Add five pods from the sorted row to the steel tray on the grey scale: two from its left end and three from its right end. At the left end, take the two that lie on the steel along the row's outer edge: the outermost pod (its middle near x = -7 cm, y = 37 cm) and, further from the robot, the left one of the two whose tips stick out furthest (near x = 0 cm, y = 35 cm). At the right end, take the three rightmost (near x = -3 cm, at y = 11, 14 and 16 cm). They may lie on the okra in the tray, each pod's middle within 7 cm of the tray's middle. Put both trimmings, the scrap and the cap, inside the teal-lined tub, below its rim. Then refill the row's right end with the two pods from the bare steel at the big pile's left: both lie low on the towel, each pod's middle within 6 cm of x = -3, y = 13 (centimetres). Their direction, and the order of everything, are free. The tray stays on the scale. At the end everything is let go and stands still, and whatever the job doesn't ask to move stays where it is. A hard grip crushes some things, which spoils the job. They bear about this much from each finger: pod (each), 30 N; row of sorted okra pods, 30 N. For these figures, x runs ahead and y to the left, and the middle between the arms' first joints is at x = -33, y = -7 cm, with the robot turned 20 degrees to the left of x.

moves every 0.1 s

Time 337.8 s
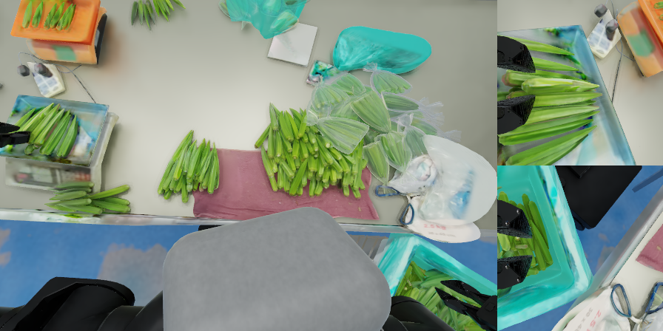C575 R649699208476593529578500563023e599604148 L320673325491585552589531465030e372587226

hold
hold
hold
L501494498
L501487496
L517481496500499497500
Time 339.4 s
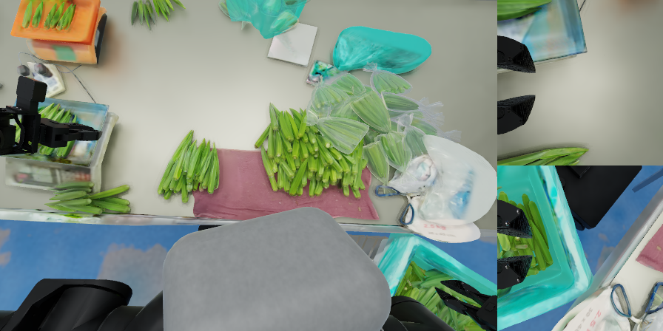C575 R649699208476593529578500563023e599604148 L384672325523588541593493463030e372588224

L556523507495501492500
L554528502494501492500
L554531499494501492500
L554535494494501492500
L554538489495501491500
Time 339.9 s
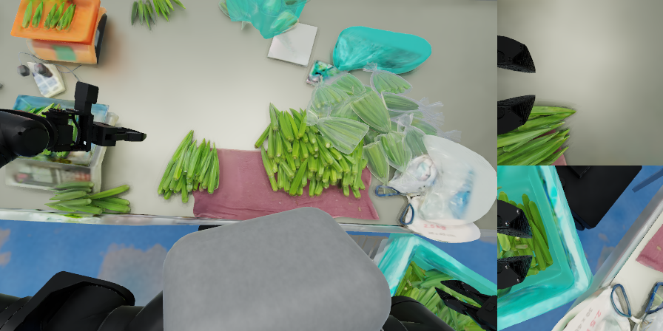C575 R649699208476593529578500563023e599604148 L413686327539585535590474464030e377578240

L550540486495502491500
L545541484495502490500
L529532488496501492500
L514525492496501495500
L506512499
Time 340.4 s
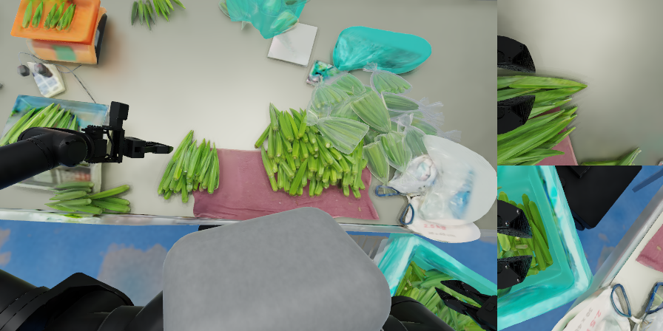C575 R649699208476593529578500563023e599604148 L430701321551581528584459465030e381582250

L502504500
hold
hold
L502505504
L504511507500501500500
L507517508500503500500
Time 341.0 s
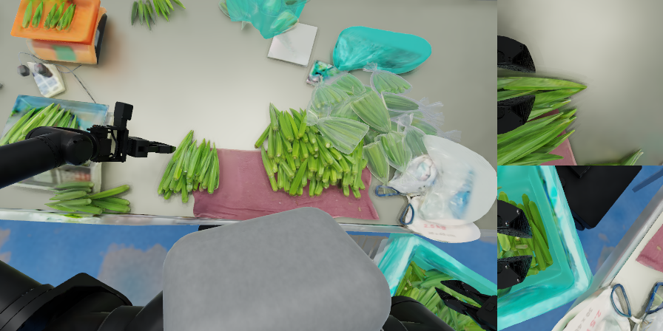C575 R649699208476593529578500563023e599604148 L431704323552581528584459464030e384584254

L508520509500503500500
L507517506
L506513504
L505508503
L504506502
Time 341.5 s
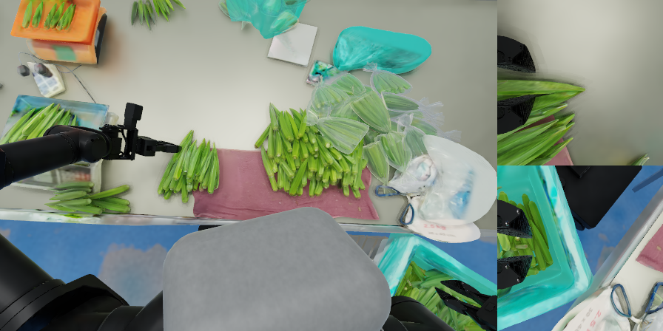C575 R649699208476593529578500563023e599604148 L434711326552581526583459463030e388588260

L500503502
L497501502
L494500503
L492500503
L493501502500500502500
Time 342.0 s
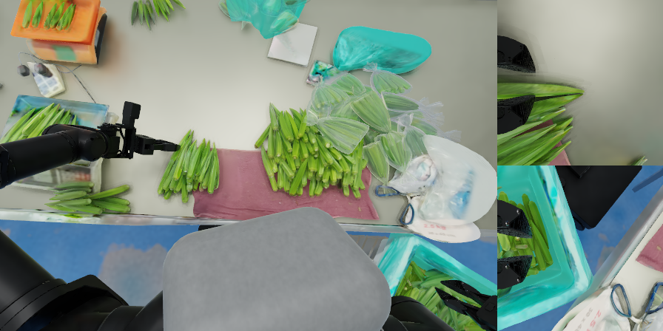C575 R649699208476593529578500563023e599604148 L432711327552581527583459463030e389588261

L495501501501500504500
L499501498502501506500
L502500495503501507500
L504502495502500507500
L505504496502500507500
